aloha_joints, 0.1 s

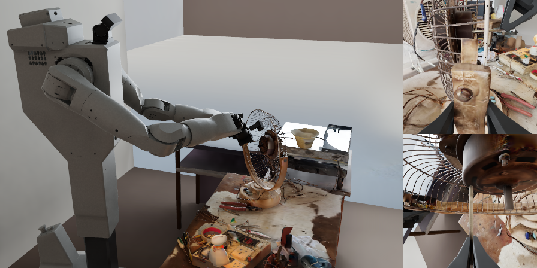R joints -63 -13 78 68 -115 -31 -21, 702 221 311, 32 69 -65, 36 -72 -59, 3. L joints 25 37 -10 -50 32 -12 76, 688 401 261, 47 -87 -12, -88 -48 0, 31. Torso joints -157. Base. Head 5 46. Camera 670 -1631 1019, -10 93 -34, 99 10 0
[0.438, 0.642, -0.179, -0.872, 0.556, -0.203, 1.334, 0.35, -1.093, -0.225, 1.361, 1.180, -2.004, -0.540, -0.359, 0.04, -0.157, 0.000, 0.000, 0.000, 0.085, 0.808]

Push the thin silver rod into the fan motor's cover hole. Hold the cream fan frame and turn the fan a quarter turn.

[0.438, 0.642, -0.179, -0.872, 0.556, -0.203, 1.334, 0.00, -1.096, -0.219, 1.361, 1.167, -2.003, -0.542, -0.358, 0.00, -0.157, 0.000, 0.000, 0.000, 0.085, 0.808]
